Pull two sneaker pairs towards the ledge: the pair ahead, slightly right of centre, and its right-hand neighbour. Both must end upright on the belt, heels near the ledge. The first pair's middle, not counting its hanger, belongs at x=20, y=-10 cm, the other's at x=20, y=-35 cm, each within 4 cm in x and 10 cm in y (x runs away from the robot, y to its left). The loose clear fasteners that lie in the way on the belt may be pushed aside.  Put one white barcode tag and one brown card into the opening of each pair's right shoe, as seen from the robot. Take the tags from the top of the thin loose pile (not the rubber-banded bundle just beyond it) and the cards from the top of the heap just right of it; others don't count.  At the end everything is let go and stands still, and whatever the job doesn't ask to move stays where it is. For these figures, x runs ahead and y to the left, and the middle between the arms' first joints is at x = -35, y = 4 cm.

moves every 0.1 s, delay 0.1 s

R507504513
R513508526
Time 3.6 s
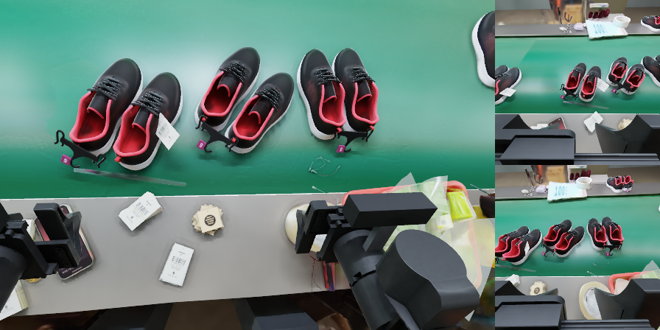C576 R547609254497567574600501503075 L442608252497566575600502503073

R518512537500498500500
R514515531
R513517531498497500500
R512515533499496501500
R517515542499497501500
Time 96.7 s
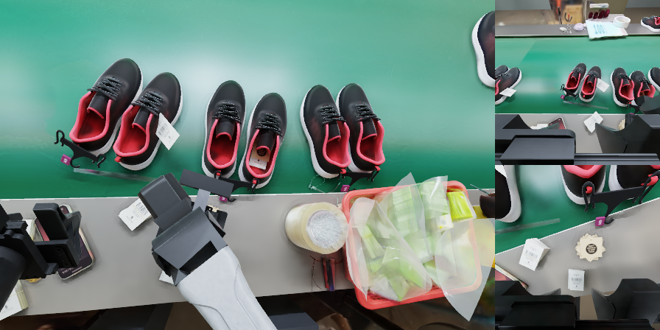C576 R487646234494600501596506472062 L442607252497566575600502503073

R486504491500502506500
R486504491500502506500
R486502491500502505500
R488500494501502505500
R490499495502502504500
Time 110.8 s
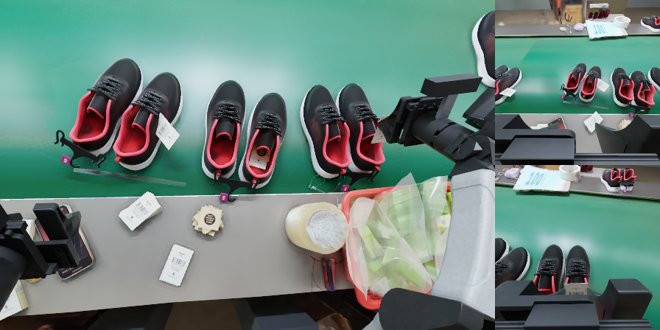C576 R604634305491571570599496516043 L442607252497566575600502503073

R501520499495500502500
R500523497495500502500
R499521496495500502500
R499518494495500502500
R499515494495500502500
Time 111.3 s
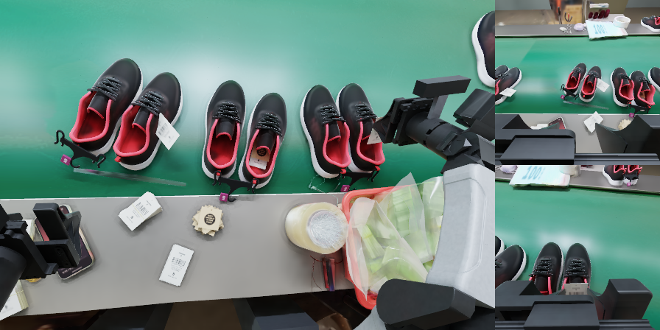C576 R604639307490572569599497517043 L442607252497566575600502503073

R498516494495500502500
R498516494495500502500
R498514494496500502500
R498514494496500502500
R498515494495500502500
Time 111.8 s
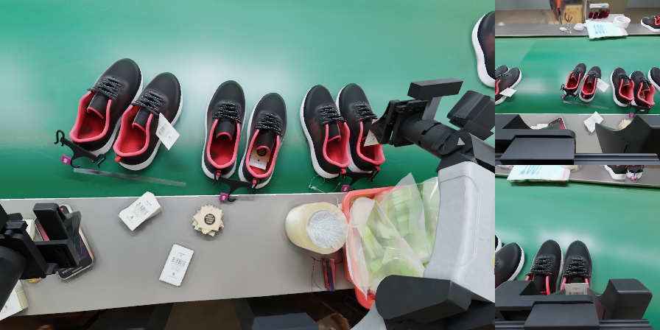C576 R604643307490574567599499517043 L442607252497566575600502503073

R498514494495500502500
R498512494496500502500
R498507494497500502500
R498503494497500502500
R498503494497500502500
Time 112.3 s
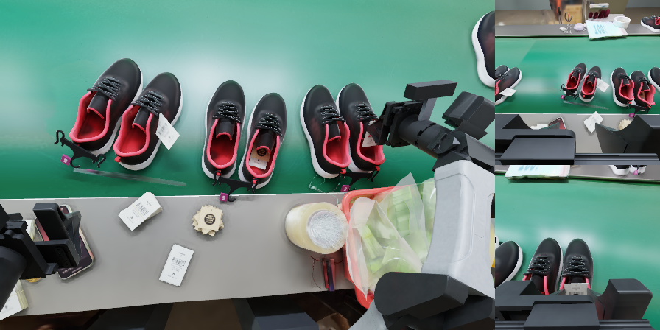C576 R604646307489575566599500517043 L442607252497566575600502503073

R498503494497501501500
R499504494497501501500
R499505494
R499504495
R500503496
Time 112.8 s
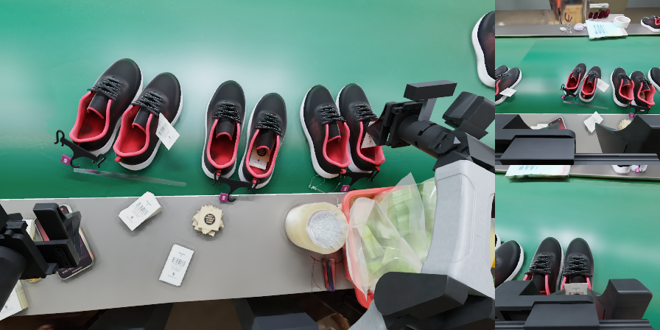C576 R604646306488575565599500517043 L442607252497566575600502503073

R500503497
R500502498
R501502498
R501502498
hold
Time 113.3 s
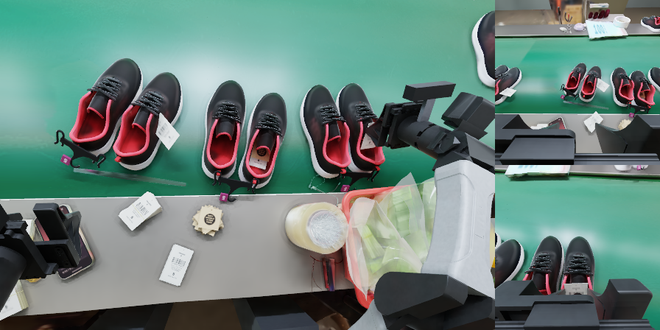C576 R604646305488576564599501517043 L442607252497566575600502503073

hold
R502497501
R502496501
R502496501
R501496501
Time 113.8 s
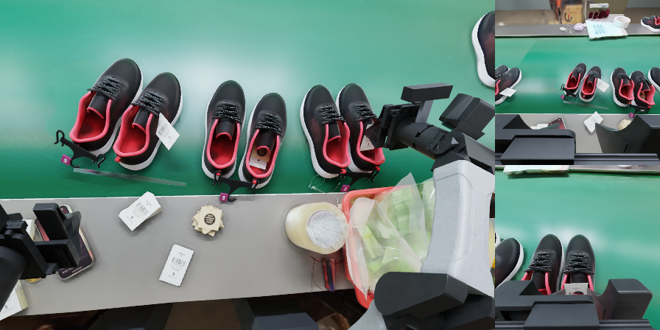C576 R604647305488577563599502517043 L442607252497566575600502503073

R501496501
R501496501
R501496501
R501497501
R501497501
R501498499
R502499496
R502500494
R503497493
R503496496503499499514
R502492500503499499507
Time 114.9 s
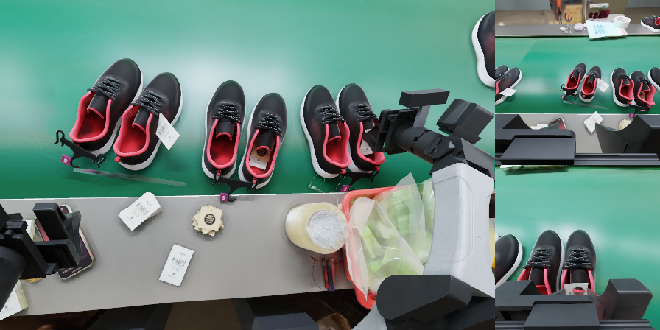C576 R604650302488578562599503516045 L442607252497566575600502503073

R502475503507498497500
R503459504509499495495
R503456504510499494507
R504456504510499494500
R495466500507499495500
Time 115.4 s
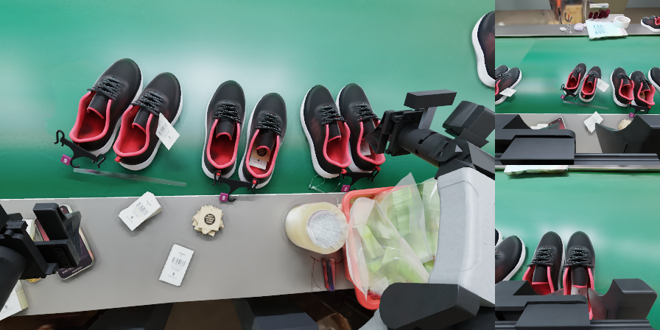C576 R604645301488576564599502516050 L442607252497566575600502503073

R486477495503500496500
R473485489499500497500
R464486488497501497500
R456483492497501497500
R452481493497501498500
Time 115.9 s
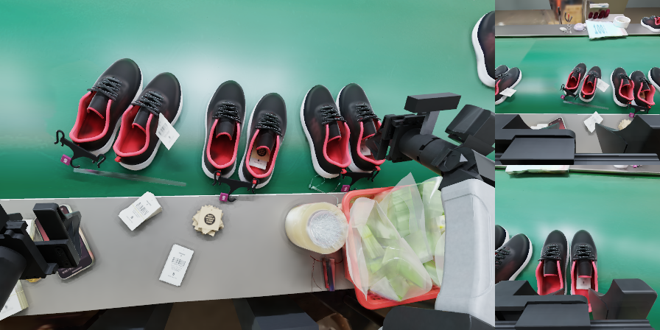C576 R600641296491578563599500514050 L442607252497566575600502503073

R453483489496502498500
R455487483495504499500
R469491485495504500500
R468492484494504500500
R466492483494504500500
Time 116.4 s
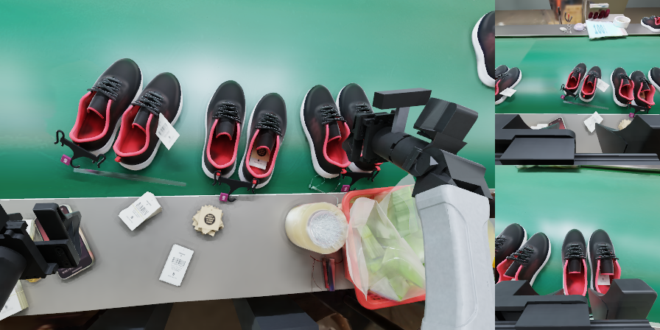C576 R582637293493581558599498514050 L442607252497566575600502503073

R458493478492504500500
R463492482494502501500
R463491482494503501500
R464493480493504501500
R459495475490505500500
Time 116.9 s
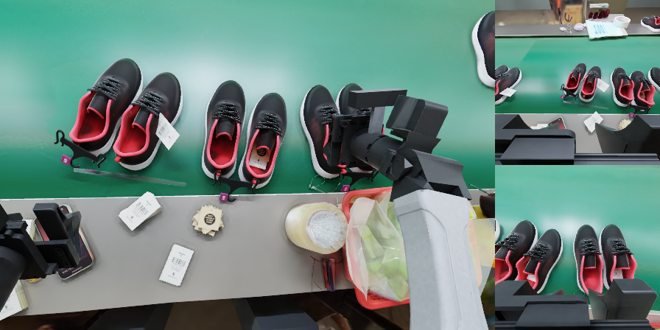C576 R569636288495585553599499511050 L442607252497566575600502503073

R466495480492503500500
R463495479492503500500
R464496477491505500500
R460495474490506500500
R468494479493505501500
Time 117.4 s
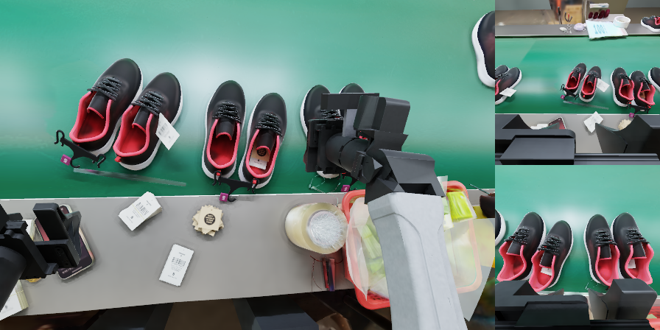C576 R557636282497590544600499507050 L442607252497566575600502503073

R466494478492505501507
R466493478492506500507
R460493476491507500500
R467491482494505500500
R465492483493505501505
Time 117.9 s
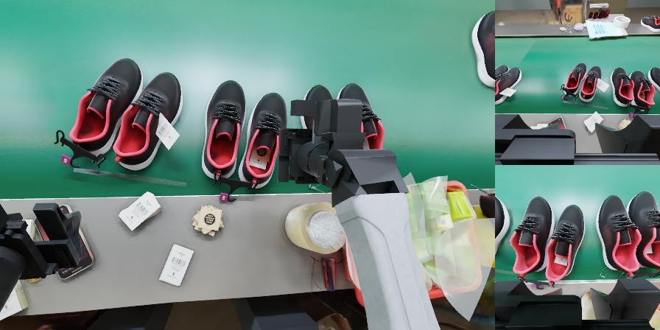C576 R543637275499595533600500502056 L442607252497566575600502503073

R466494483492507500505
R461497480490508500500
R469502484491506500500
R466510482489505501500
R467515480487506501505
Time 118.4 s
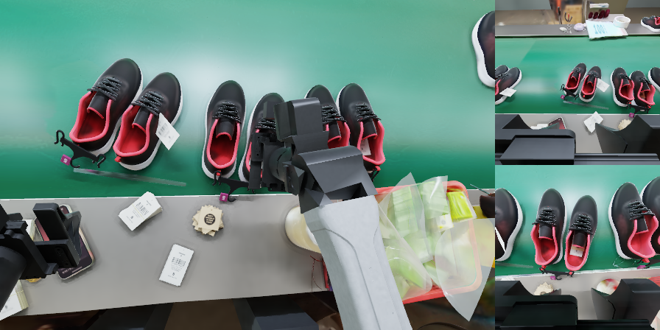C576 R530634269500596527600501497061 L442607252497566575600502503073

R461515479486507501505
R455515478486506502500
R452515476486506503500
R456515477487506504500
R467512482489505504500
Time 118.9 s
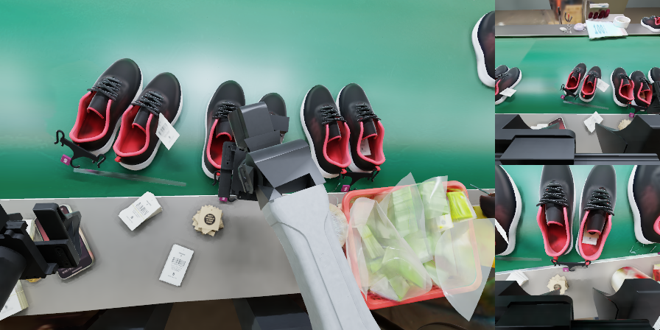C576 R517639263501599513600500491066 L442607252497566575600502503073

R471511485490505505500
R472510488492504505500
R472510488492503505500
R472510488493502505500
R475509489493501505500
